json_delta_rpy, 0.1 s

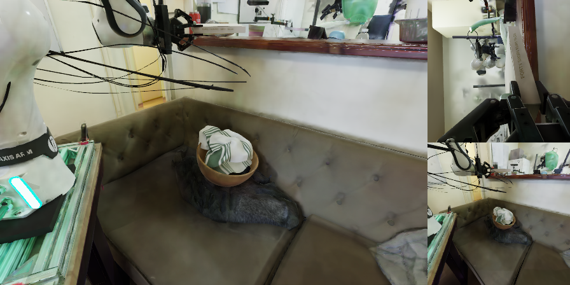R 500 356 378, 99 17 2, 1 4 -100, 23. Camera 254 -492 391, 29 82 -49, 94 -34 -1

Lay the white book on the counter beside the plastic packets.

{"arm": {"position": {"x": 3.7, "y": 12.0, "z": 4.0}, "rotation": {"roll": 0.0, "pitch": -0.1, "yaw": 0.9}, "grip": 0.00}}
